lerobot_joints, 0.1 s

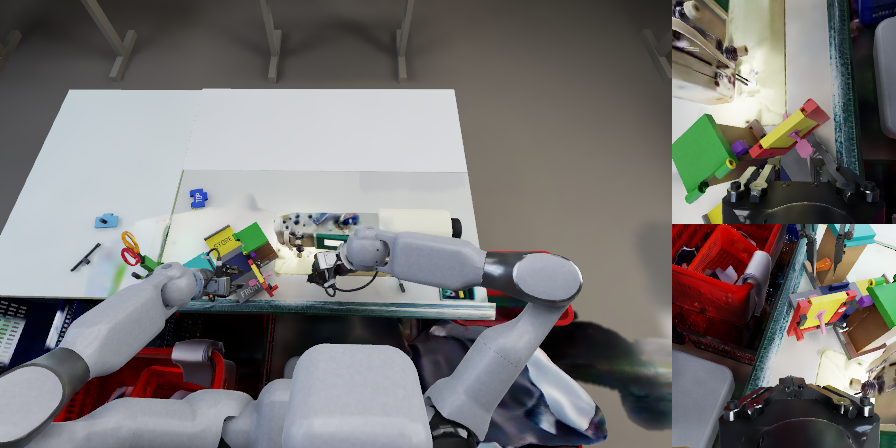R joints -123 -57 93 113 67 -28 -34, 359 87 168, -2 53 -85, 94 29 16, 0. L joints 64 49 -12 -128 -53 -3 25, 371 283 145, 34 -26 -91, -94 2 -35, 29. Camera 59 -20 1171, 43 3 -90, 2 -100 -2
{"right_j1.pos": -122.6, "right_j2.pos": -56.6, "right_j3.pos": 93.5, "right_j4.pos": 113.5, "right_j5.pos": 67.1, "right_j6.pos": -27.7, "right_j7.pos": -34.1, "right_grip.pos": 0, "left_j1.pos": 63.5, "left_j2.pos": 49.1, "left_j3.pos": -11.5, "left_j4.pos": -127.9, "left_j5.pos": -53.1, "left_j6.pos": -2.5, "left_j7.pos": 25.2, "left_grip.pos": 33}

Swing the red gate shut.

{"right_j1.pos": -110.3, "right_j2.pos": -53.7, "right_j3.pos": 88.0, "right_j4.pos": 120.2, "right_j5.pos": 65.4, "right_j6.pos": -31.4, "right_j7.pos": -36.2, "right_grip.pos": 0, "left_j1.pos": 64.6, "left_j2.pos": 56.6, "left_j3.pos": -20.4, "left_j4.pos": -128.6, "left_j5.pos": -45.3, "left_j6.pos": -3.5, "left_j7.pos": 29.2, "left_grip.pos": 34}
